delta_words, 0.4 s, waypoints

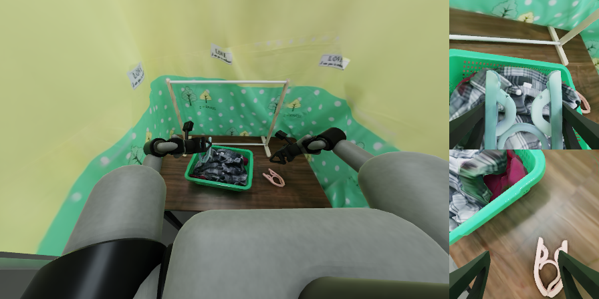R 255 492 416, -54 80 26, 67 23 70, 68. L -101 437 449, 54 56 63, 83 -47 -29, 69. Base. Camera 676, 0 72 69, 100 0 0

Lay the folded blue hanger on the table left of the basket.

R right 39 down 36 near 15 cw 4 tipright 11 close 16 L left 27 down 10 near 1 tipnear 3 ccw 4 tipleft 8 close 4 B500500500
